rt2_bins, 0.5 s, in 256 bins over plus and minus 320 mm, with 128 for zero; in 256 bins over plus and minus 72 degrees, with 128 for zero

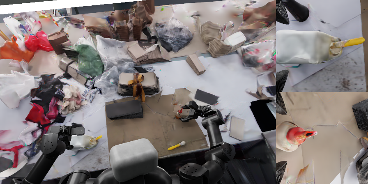R 497 -392 49, 26 56 -78, 91 -42 0, 92. L 291 420 158, 0 0 -100, -100 -7 0, 92. Camera 57 -19 1247, 48 -2 -88, -4 -100 0

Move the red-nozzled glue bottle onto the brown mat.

0 128 128 128 128 128 128 130 128 128 128 128 128 128 0
